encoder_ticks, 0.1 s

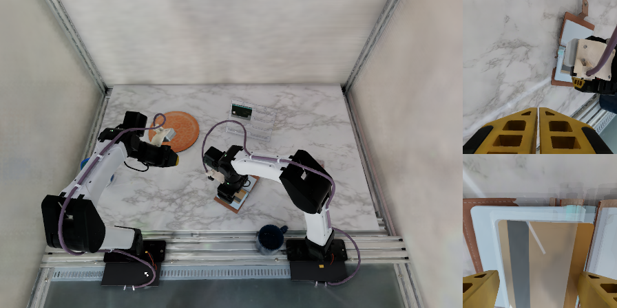R joints 55 112 77 -56 0 -4, 205 -25 27, -2 -2 -100, 84 -55 0, 56. L joints -7 79 62 -58 36 4, 258 168 164, 13 -62 -77, -34 -76 56, 0. Camera -173 -10 954, 51 -1 -86, -1 -100 1
2672,3322,2920,1412,2047,2004,56,1973,2942,2758,1386,2459,2096,0

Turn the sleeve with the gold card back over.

2673,3319,2922,1415,2051,2007,53,1973,2942,2758,1386,2459,2096,0
